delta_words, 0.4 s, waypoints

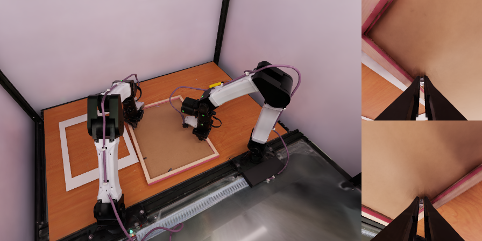R 97 758 544, -1 100 1, 42 0 91, 8. L -233 758 620, -1 100 -1, 98 1 -21, 7. Camera 782, 0 76 65, 100 0 0

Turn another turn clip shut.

R right 2 near 1 ccw 22 tipright 1 close 8 L left 2 down 1 near 1 tipnear 1 cw 25 close 7
